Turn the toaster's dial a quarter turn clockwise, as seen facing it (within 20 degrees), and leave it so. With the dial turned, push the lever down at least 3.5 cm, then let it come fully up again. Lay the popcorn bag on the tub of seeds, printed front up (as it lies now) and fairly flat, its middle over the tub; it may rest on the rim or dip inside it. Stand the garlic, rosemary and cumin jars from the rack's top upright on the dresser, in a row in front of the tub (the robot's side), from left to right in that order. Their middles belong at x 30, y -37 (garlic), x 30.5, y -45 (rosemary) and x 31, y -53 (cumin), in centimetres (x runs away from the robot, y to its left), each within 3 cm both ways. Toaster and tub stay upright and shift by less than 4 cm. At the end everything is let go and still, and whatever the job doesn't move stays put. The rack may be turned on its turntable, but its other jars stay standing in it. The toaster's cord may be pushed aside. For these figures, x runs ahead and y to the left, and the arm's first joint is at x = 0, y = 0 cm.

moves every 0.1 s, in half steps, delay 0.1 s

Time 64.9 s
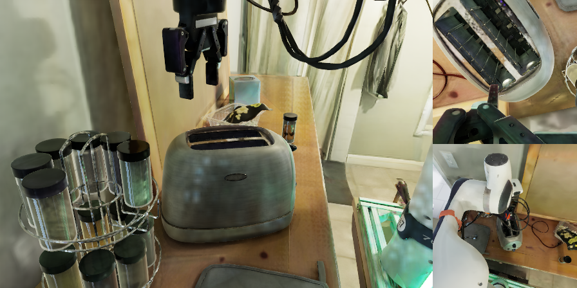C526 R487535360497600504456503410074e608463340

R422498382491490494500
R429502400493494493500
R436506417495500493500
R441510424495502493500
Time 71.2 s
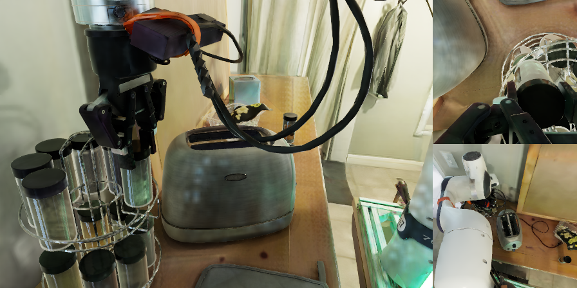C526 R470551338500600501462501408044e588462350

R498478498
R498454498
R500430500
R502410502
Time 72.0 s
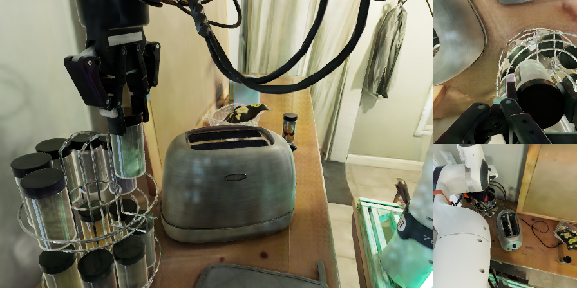C526 R469534337499600500462499407044e590462349

R571390547500504498490
R603410573500506498490
R618448611502512498490
R624480634504518499490
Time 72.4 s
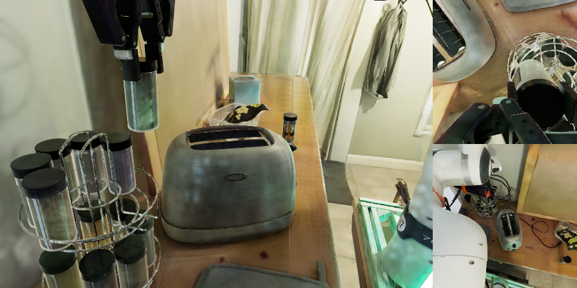C526 R478520345500600498461498408044e598462346

R624508648504522499490
R621524652502522498490
R617528651502522498490
R613528651502522500490
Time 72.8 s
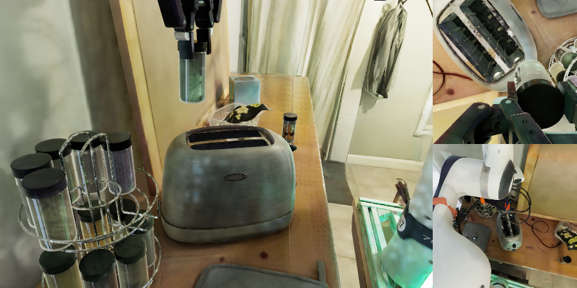C526 R494521368501600499451500413044e609463341

R609526648502524502490
R605524649504524503490
R602526653506522501490
R600528654508520501490
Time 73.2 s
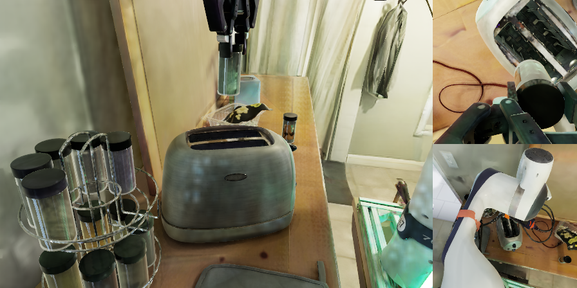C526 R508524390500600497441498419044e614464338

R598534656508520499490
R596536656506520499490e512500512
R594540655506518499490e502496521
R590542654506518499490
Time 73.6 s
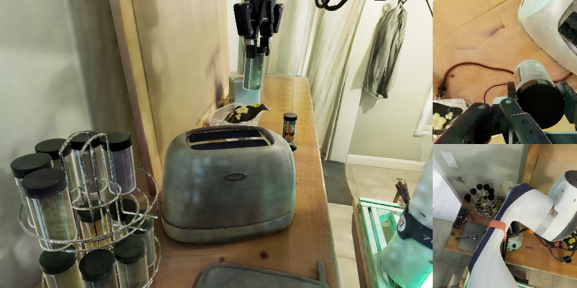C526 R522529413499600498433498426044e615464339

R586548656505516497490
R581554657505516495490
R577560660503514494490
R574562662503514494490
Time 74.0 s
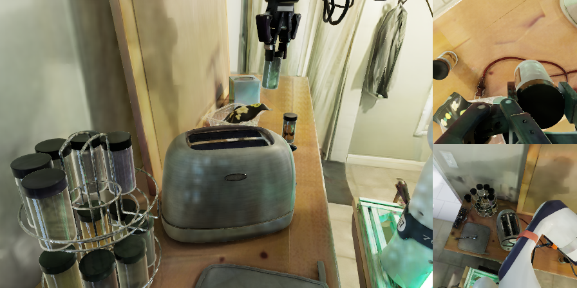C526 R535536435498600499427497432044e613463344

R574562662503514494490
R574560664503514494490
R574556666503514494490
R573554670501512492490
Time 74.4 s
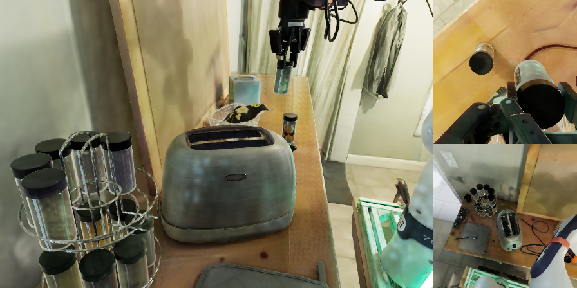C526 R546545457497600499422497438044e608461354

R571562667501512492490
R568572665501512492490
R548608629501508492490
R530640593499506492490
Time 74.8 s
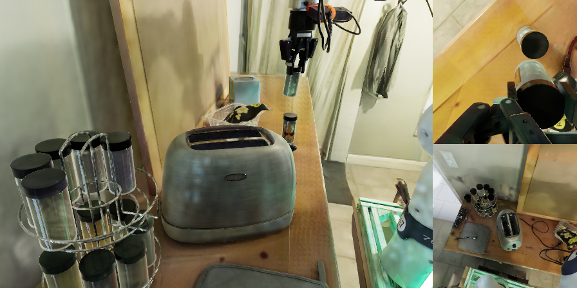C526 R558555478497600500418498443044e601462367

R508654554499502494490
R497656528
R496628513
R497598506
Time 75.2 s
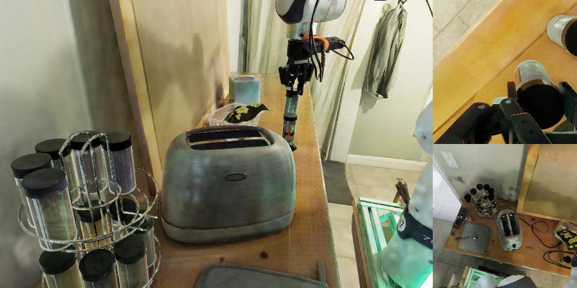C526 R559578484500600499417499444044e595464379

R499568504
R499550504
R499532504
R499518504
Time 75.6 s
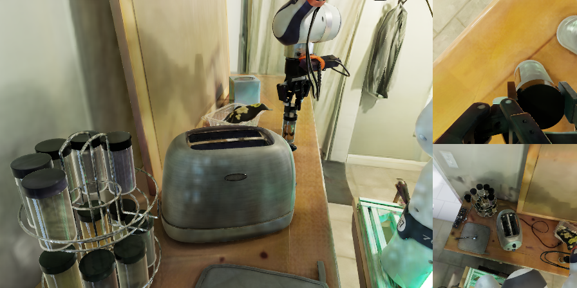C526 R559587484500600499417499444044e592466383

R499510504
R500506502
R500504502
R500504502
R500504502
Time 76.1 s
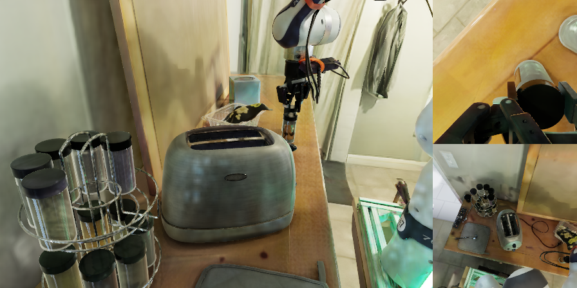C526 R559588484500600499417499444044e592466384

R500504500
R500504500
hold
hold
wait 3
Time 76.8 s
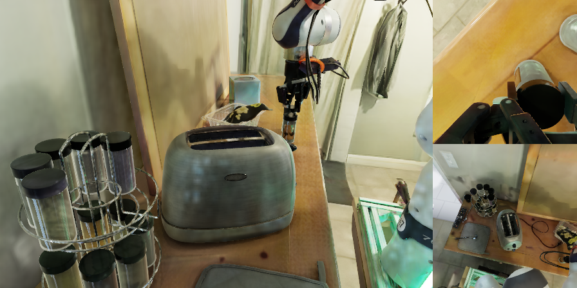C526 R559588485500600500417500444044e592466384

hold
hold
hold
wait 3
R502504500500500500522
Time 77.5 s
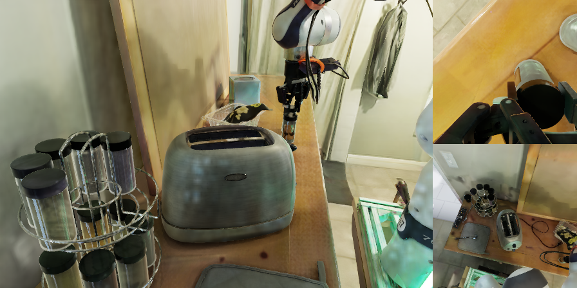C526 R559588485500600500417500444044e592466384

R502504500500500500522
R502504500500500500522
R502500500500500500515
R500492502500500500506
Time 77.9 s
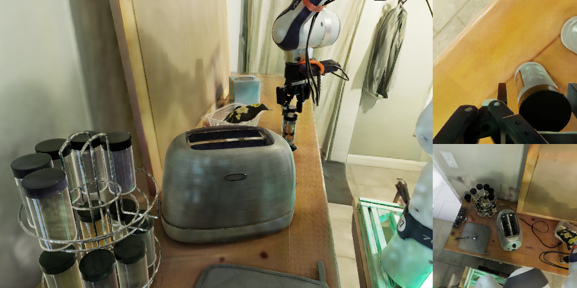C526 R559590484500600500417500444066e591467384

R500486502
R500486502
R500486502
R500486502
R500490500
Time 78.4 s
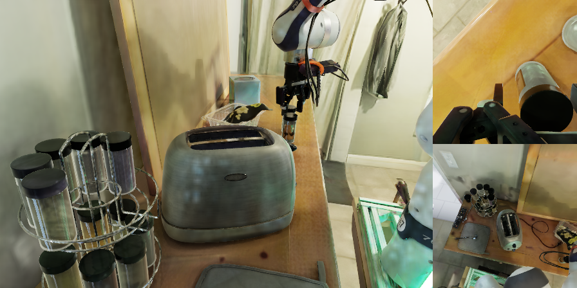C526 R559589485500600500417500444066e591467384

R501492496
R501496494
R503472494
R503444494
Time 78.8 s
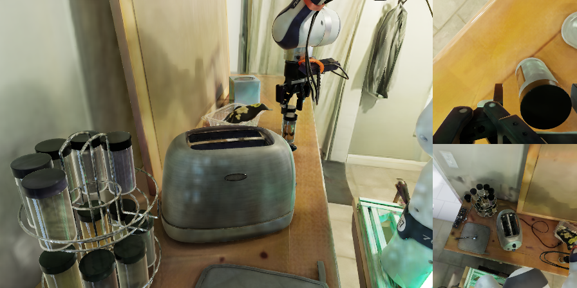C526 R559588485500600500417500444066e592466383

R498398489498498500500
R493362482500496498500
R470366442500482498508
R449384401502472498508
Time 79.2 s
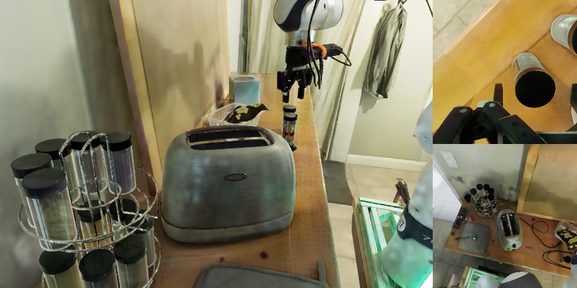C526 R558572483500600499419499442068e596464376

R431414366502462500506
R424436346500456498500
R428448337500452498500
R432452337502452498500
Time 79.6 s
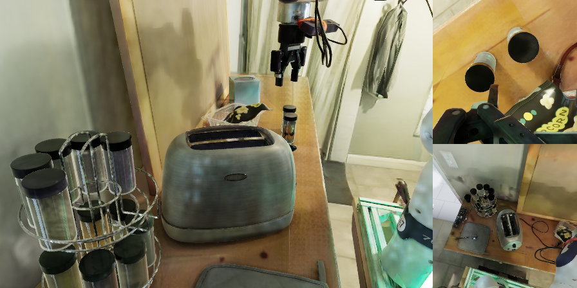C526 R546558464500600499432499426074e602461363

R434452340502452500500
R435450342502452500500
R432452345502452500500
R426454346502452500500
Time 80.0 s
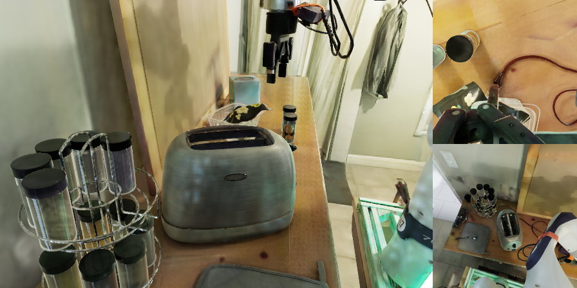C526 R534549441501600499453500412074e610462351

R418460347502452502500
R414464348500452502500
R409470349500450502500
R405472353498450502500
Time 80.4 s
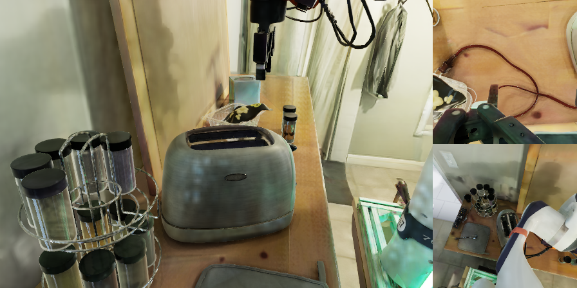C526 R521542418501600501477501403074e615463345

R398476358498450502500
R393476363496450501500
R384480367496448501500
R377484370496448499500
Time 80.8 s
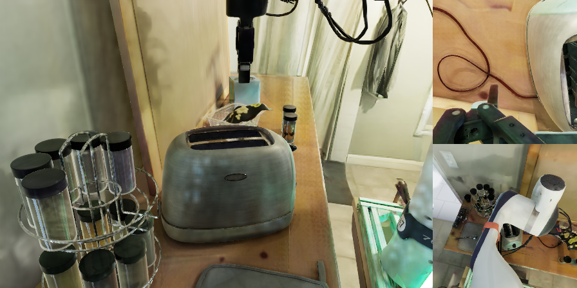C526 R507538396499600502504502400074e615463344

R369490373496448497500
R365494372494446497500
R361496371492446497500
R356498372492446497500
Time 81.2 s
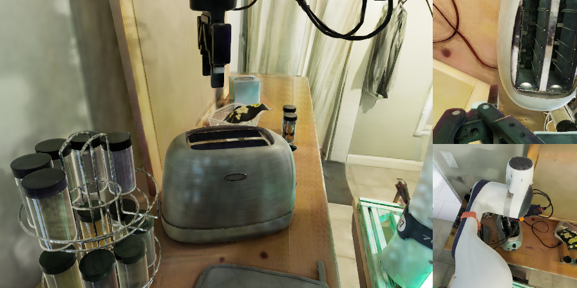C526 R491535377498600503532504405074e609462347

R363500380492452497500
R370502385493458495500
R386506402495470495500
R399510417497480495500
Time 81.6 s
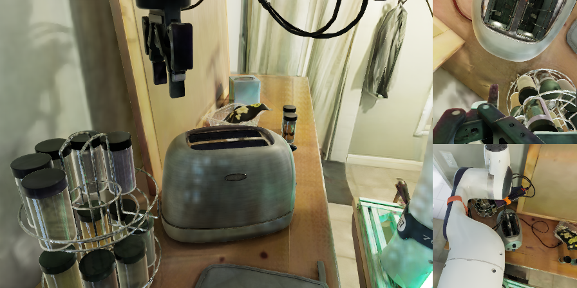C526 R475534358498600501552502415074e597461351

R411514429497490495500
R421518433
R439516454
R456512472
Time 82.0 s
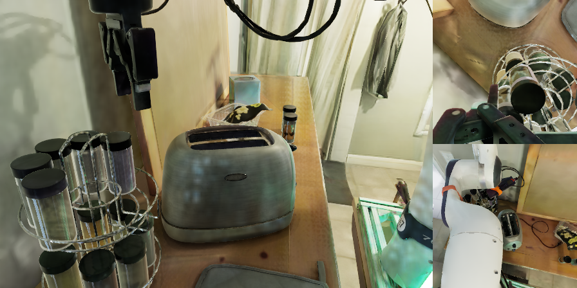C526 R465536348499600500558501418074e587462353

R472508489
R480504496
R484504497
R484506497
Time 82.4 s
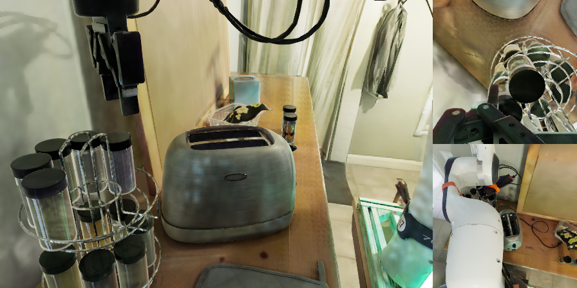C526 R464536347500600500558500418074e584463354

R487508496
R489508496
R494504497
R498500500
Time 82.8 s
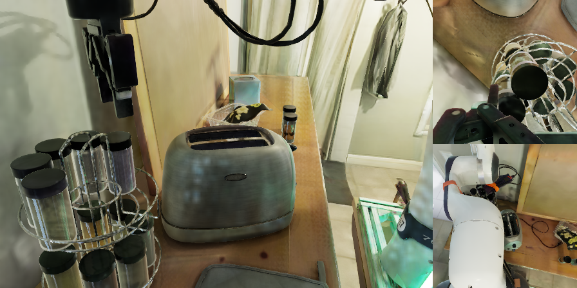C526 R462537347500600500556499417074e582463354

hold
R502496502
R504498503
hold
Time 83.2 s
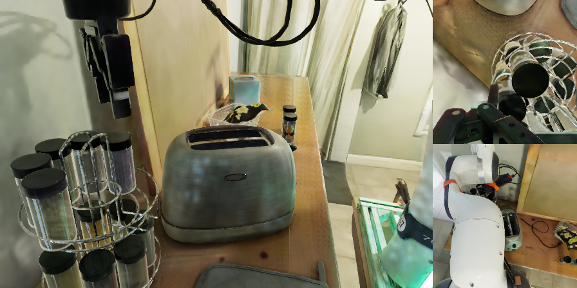C526 R461537347500600500556499417074e581464355

R504500503
R504500503
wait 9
R502516500500498500500
R502530500500496500500
R500544500
R494550499502492502500
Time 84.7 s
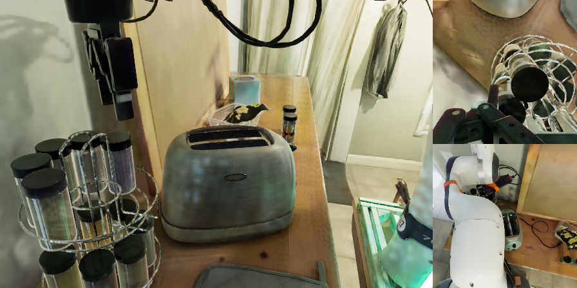C526 R463539347502600500556499417074e581463355

R490540498501494504500
R488538498499492504500
R486534499499494506500
R484534499499494506500
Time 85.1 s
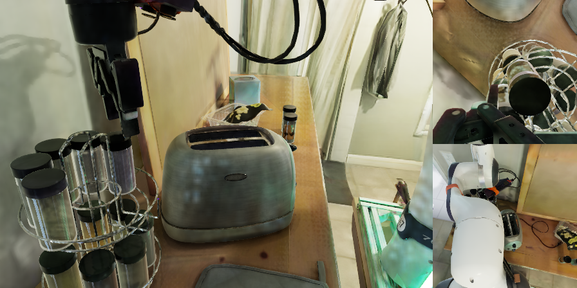C526 R463544347502600501557499418074e581463354

R486526499499494504500
R486524499499494504500
R484522499499494504500
R482526499499494504500
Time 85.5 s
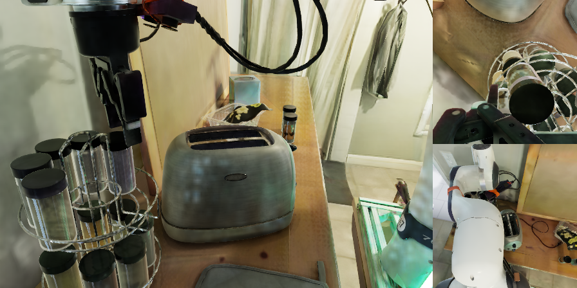C526 R464547347502600501558499419074e581463354

R482528499497494504500
R480528496497494504500
R480522496497494504500
R480518496497496504500
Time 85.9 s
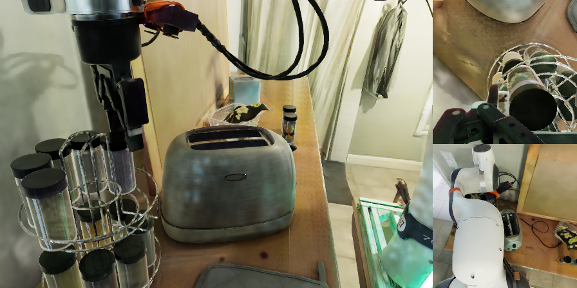C526 R464550347502600501559499419074e581464355

R480512496497496504500
R480510496497496506500
R480510496497496506500
R480510496
